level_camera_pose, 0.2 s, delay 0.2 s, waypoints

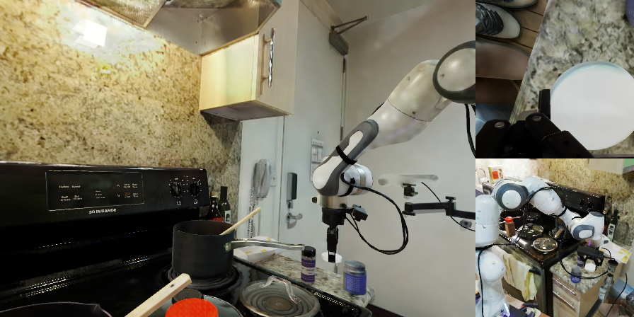R 339 292 837, 2 100 1, -40 1 -92, 65. Camera 360, 0 -3 100, 100 -5 0
R585573459502600501460501408065

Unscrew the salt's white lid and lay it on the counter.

R585582460500600499454499411025
